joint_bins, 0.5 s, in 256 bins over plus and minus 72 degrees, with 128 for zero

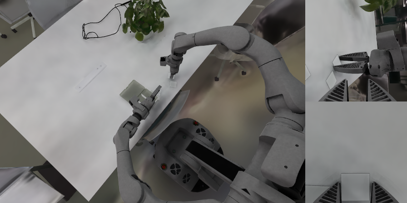R joints 49 -33 -138 -67 99 -53 15, 536 -309 15, 0 0 -100, 54 -84 0, 50. L joints -7 39 86 -72 -128 41 -22, 512 -118 141, 11 -95 -29, -8 -30 95, 31. Camera 308 199 1093, 18 -23 -96, -78 -63 0

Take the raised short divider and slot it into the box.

129 127 128 126 128 128 127 79 128 128 128 128 128 128 128 64
